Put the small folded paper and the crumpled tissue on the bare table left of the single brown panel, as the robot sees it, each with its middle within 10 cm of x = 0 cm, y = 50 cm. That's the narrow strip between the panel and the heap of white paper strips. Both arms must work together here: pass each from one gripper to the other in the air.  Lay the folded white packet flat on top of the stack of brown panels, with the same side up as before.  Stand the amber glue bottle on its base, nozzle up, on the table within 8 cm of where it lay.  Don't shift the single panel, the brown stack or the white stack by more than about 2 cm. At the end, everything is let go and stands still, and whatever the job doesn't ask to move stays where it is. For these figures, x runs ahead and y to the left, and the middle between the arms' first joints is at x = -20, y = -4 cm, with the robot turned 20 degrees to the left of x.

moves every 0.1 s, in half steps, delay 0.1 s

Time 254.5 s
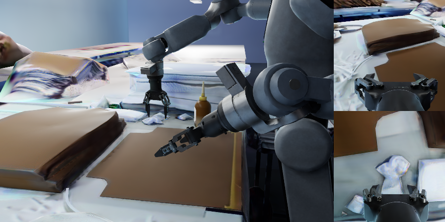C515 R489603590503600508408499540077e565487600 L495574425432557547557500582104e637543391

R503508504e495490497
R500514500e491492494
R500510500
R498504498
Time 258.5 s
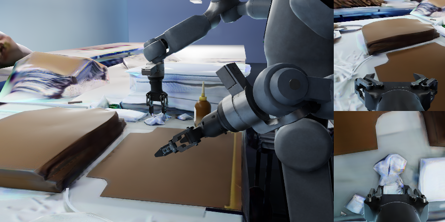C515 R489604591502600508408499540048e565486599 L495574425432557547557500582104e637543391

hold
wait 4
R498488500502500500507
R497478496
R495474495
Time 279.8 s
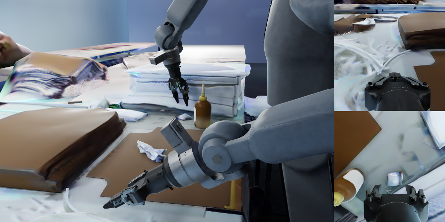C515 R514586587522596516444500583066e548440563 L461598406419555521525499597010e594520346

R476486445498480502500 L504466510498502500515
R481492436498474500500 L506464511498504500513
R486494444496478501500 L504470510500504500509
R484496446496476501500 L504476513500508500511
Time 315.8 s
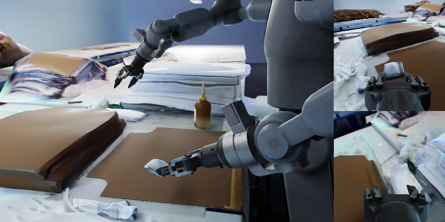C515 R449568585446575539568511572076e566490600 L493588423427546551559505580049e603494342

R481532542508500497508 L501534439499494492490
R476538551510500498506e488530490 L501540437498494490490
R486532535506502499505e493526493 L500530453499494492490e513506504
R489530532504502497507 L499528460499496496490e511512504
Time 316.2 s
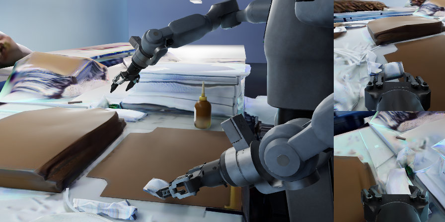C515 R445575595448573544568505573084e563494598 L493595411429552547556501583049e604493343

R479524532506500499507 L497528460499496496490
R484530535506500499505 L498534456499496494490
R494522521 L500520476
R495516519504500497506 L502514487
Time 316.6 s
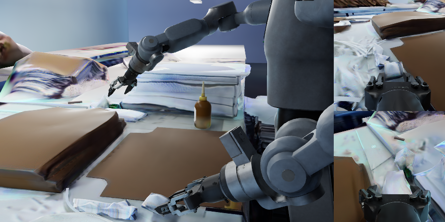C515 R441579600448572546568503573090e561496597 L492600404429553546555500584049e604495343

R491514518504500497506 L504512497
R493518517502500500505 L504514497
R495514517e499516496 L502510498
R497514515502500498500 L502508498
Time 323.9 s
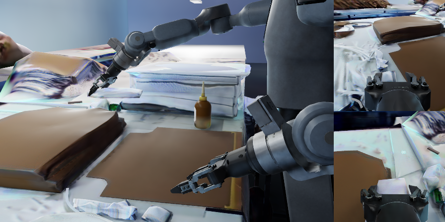C515 R419574585435572525536500593084e553498590 L502584401429554546554500584065e624485351

R468482455501482504490
R461482438503480504490
R472480466503488504490
R474482468500488502490
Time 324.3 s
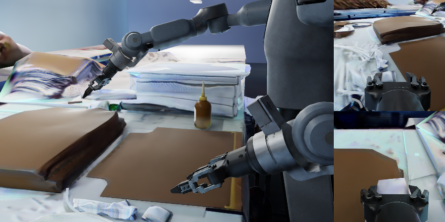C515 R415574575432572518525500597084e550498587 L502584401429554546554500584065e624485351

R468482459500484502490
R461480438501478504490
R472480466503488504490
R473482474503490504490
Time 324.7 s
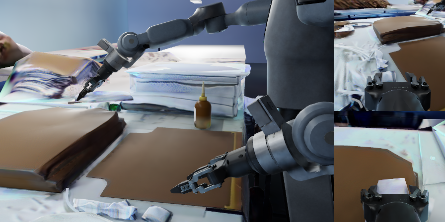C515 R410574564431572508512500599084e546497583 L502584401429554546554500584065e624485351

R466482455501482504490
R461482438501478504490
R472482470503488504490
R473482472503490504490
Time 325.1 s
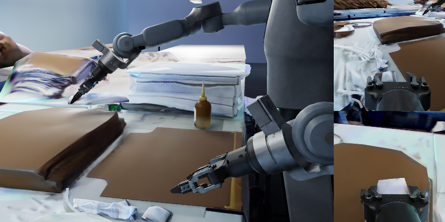C515 R405575553430572499499500600084e542497577 L502584401429554546554500584065e624485351

R466484457503484504490e473482464
R461484440500480502490e468482455
R461490450501482504490
R463496464503486504490
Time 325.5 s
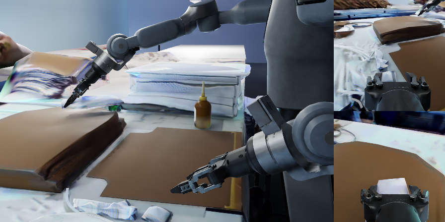C515 R400575541431571489485501599084e537496570 L502584401429554546554500584065e624485351

R471500473503490504490
R476502480503492504490
R478504490
R480504491500498502490
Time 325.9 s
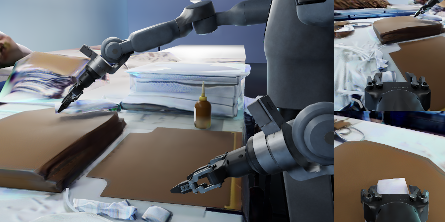C515 R397579535432571485479500598084e534498563 L502584401429554546554500584065e624485351

R482500491500496502490
R486494502
R487494506
R489496504
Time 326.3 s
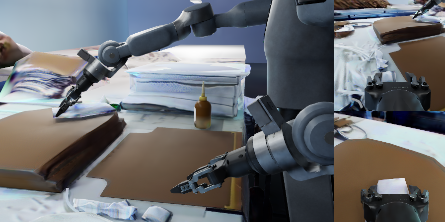C515 R396582533432572484477500597084e532500559 L502584401429554546554500584065e624485351

R490498502
R490500504
R490504504
R492500503
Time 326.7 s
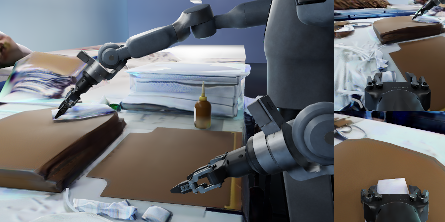C515 R395583533432571483477501597084e532501558 L502584401429554546554500584065e624485351

R496498503502500502521
R496498503502500502521
R499498504502500502518
R495492505500500502506
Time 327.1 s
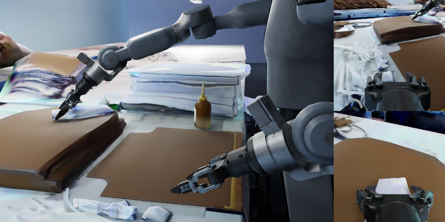C515 R395585533432571484477500597102e532502557 L502584401429554546554500584065e624485351

R494488503
R493490507
R494492503
R496492503
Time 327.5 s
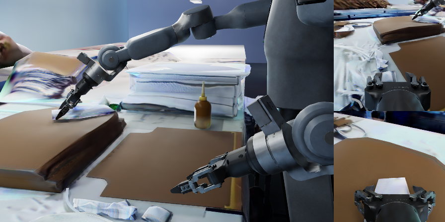C515 R395584533431571484477500597103e532502558 L502584401429554546554500584065e624485351

R498494498
hold
hold
R507476503
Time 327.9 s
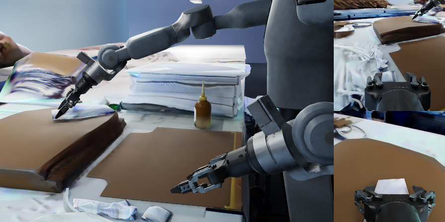C515 R394583533431571484477500597103e532501559 L502584401429554546554500584065e624485351

R515452503
R536440508
R554446507
R565452501
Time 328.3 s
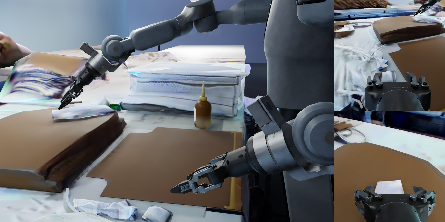C515 R399574536431570485478499598103e536495568 L502584401429554546554500584065e624485351

R562450497
R569450500
R576452507
R549474502
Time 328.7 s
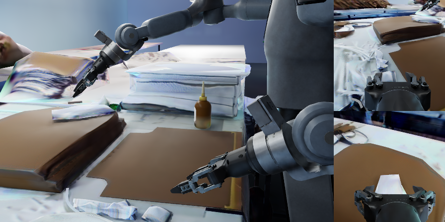C515 R414563540431571485478499598103e545488583 L502584401429554546554500584065e624485351

R517492491e507484507
R505502491e497490496
hold
hold
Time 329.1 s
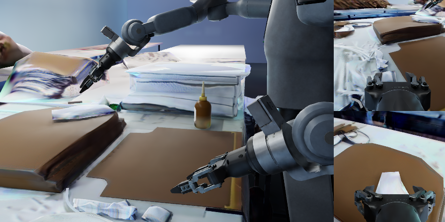C515 R416562539431570484477500597103e549485586 L502584401429554546554500584065e624485351

hold
hold
hold
hold
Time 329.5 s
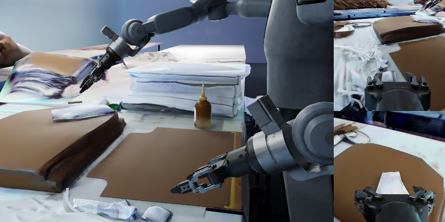C515 R416562539431571484477500597103e549485586 L502584401429554546554500584065e624485351

hold
hold
hold
hold
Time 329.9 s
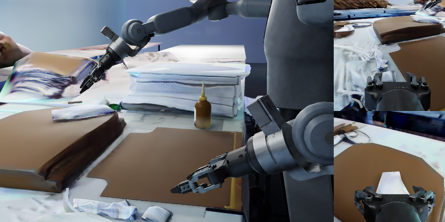C515 R416562539431571484477500597103e549485586 L502584401429554546554500584065e624485351

hold
hold
hold
hold
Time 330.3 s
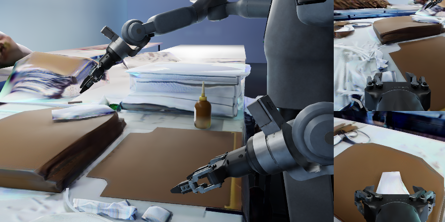C515 R416562539431571484477500597103e549485586 L502584401429554546554500584065e624485351

done
